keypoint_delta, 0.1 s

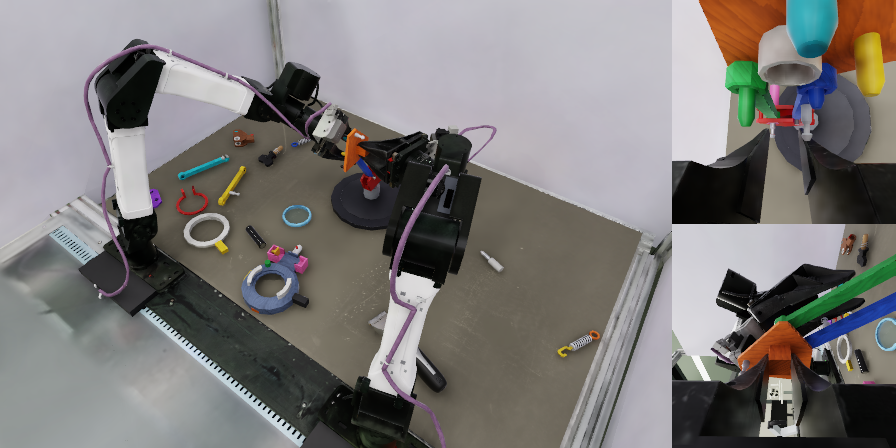R 60 548 718, -66 0 75, 0 100 1, 21. L 39 615 791, 87 43 -24, -46 55 -70, 31. Camera 776, 0 73 68, 100 1 0

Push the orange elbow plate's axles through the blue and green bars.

R500500500500520500500479500 L490500508498502499501497506
